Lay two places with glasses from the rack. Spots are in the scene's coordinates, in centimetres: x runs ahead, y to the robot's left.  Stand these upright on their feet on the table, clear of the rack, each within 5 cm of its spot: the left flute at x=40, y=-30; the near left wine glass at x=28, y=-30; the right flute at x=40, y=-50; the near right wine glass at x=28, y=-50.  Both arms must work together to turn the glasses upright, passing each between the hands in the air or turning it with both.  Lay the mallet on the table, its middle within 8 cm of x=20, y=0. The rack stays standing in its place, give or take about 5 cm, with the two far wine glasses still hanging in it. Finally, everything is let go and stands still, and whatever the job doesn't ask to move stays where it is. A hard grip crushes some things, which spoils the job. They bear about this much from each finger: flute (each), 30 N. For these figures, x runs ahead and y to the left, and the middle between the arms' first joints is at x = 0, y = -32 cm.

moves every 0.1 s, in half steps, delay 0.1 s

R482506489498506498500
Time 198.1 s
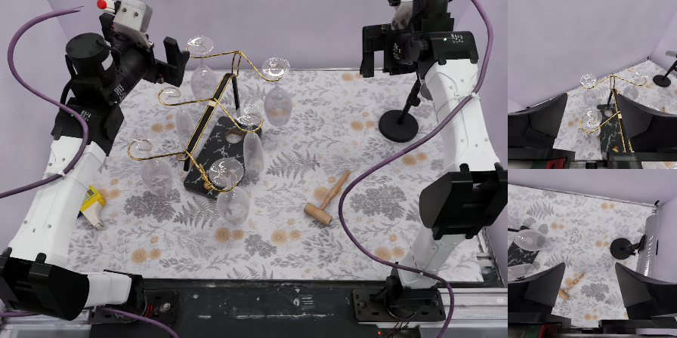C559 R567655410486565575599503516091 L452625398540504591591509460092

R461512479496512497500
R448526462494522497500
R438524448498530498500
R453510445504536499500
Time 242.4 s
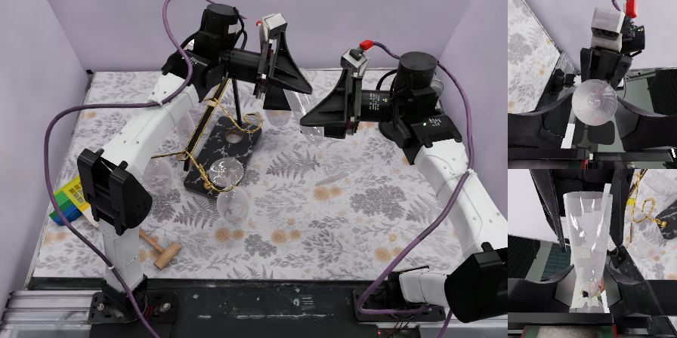C559 R517637356402509515513594532045 L520634370598517486513404474068

L505492505502496498488
L504498503500498500488
L502502502500498500488
L502502500500500500488
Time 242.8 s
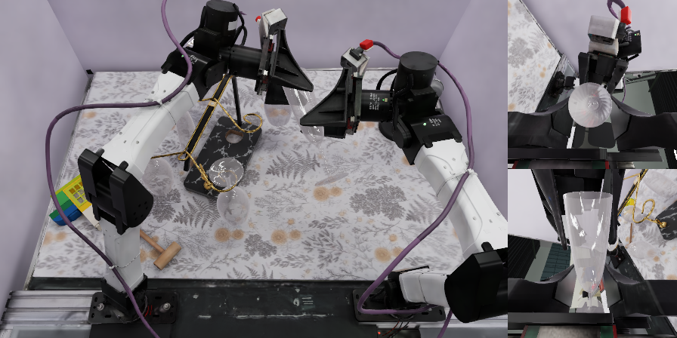C559 R517637357401509515513593533045 L521633371598517488514404474050

L500498498500502498488
L500498498500502498494
L500500498500502498494
L500498498502502498494
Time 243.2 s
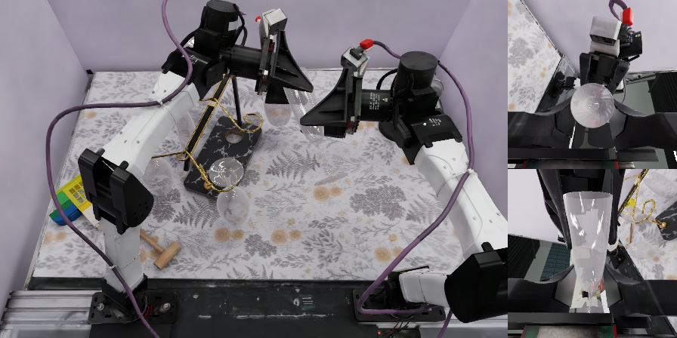C559 R517637357401509515513593533045 L521633371598517488514404474050

L500500498502502498504
hold
hold
hold
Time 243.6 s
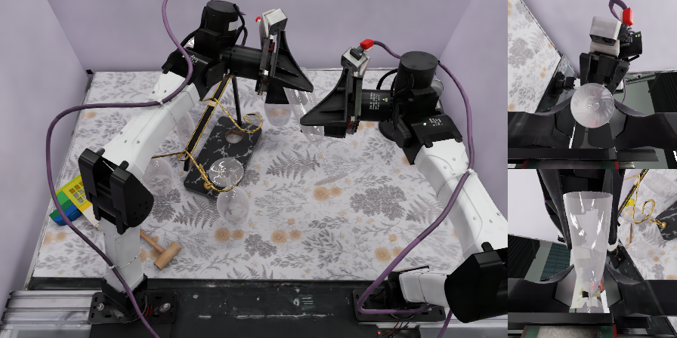C559 R517637357402509515513593533045 L521633371598517488513404474050

hold
L499498496
L499498496
L499498496
L499498496
L499498496
L499498496
L499498496
R500500500500500500540 L499498496
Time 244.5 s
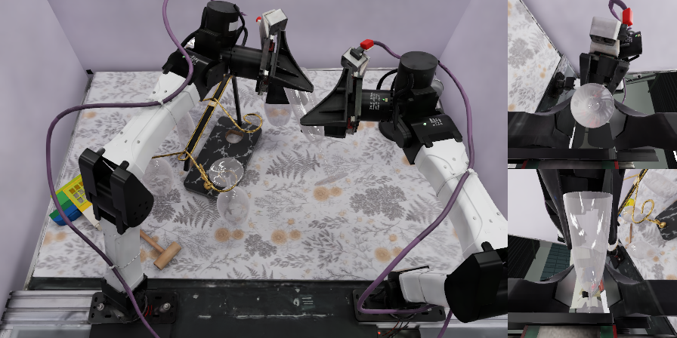C559 R517637357402509515513593533045 L521633371598517488513404474050

R500500500500500500540 L499498496
R500500500500500500532
L496502501495498503500
L495502503493496503500
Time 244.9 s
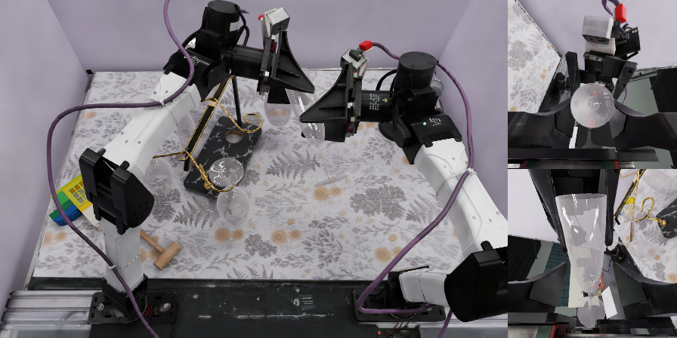C559 R517638356401509514513594531084 L522633371598515487511405470050

L495502503493496503500
L495502503493496503500
L495502503493496503500
L495500503493496503500
R519494505504502501507 L495500503495496503500
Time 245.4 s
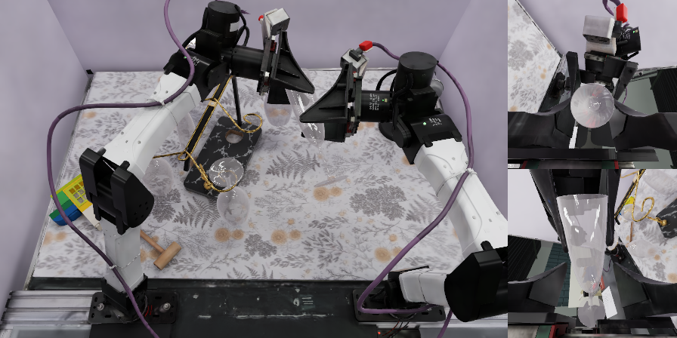C559 R517638356401509514513594531084 L522633371598516487511405471050

R539490509502502500507 L496500501
R565484511504500501505
R581480512 L500496502
R568486506 L500496502
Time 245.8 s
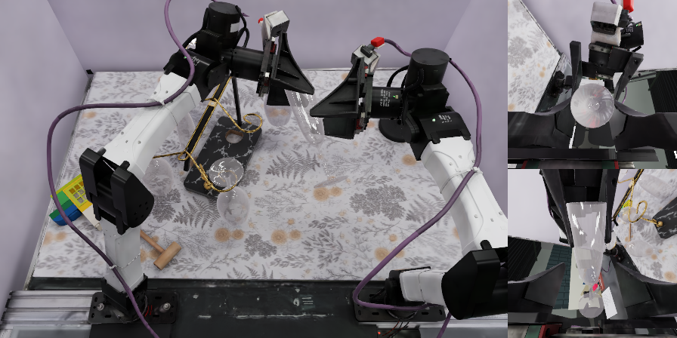C559 R524635359402509517514594532090 L522634370598517487513404474050

R542490493515496495500 L500494500
R516494480526498488500 L498494500
R505490474540502483500 L498494500
R502486476549506478500 L498494498
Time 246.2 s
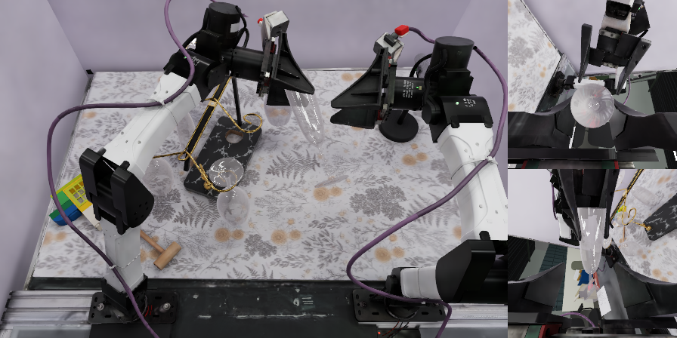C559 R531633361402510520517591538090 L522634371598517488513404474050

R502486480553510475500 L498494498
R499486482556512471500 L498494498
R495488483556512469500 L507506505508496501500
R494488487555512467500 L516520513513492504500
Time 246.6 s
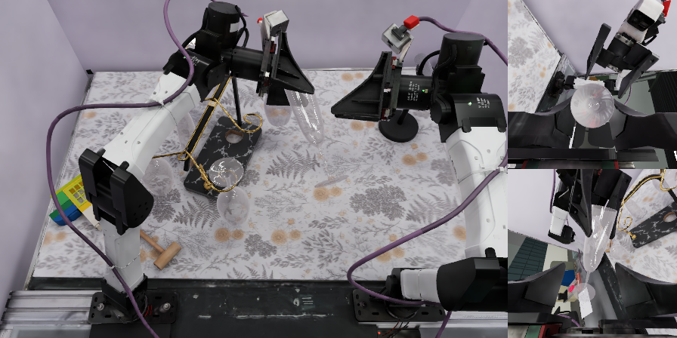C559 R531629358404514526527577558090 L522634371598517488513404474050

R494492489553512467500 L526544523526486513500
R494492491553512465500 L535562533535480518500
R494494491553512463500 L545576534543478524500
R494492491553512463500 L548584539544478526500
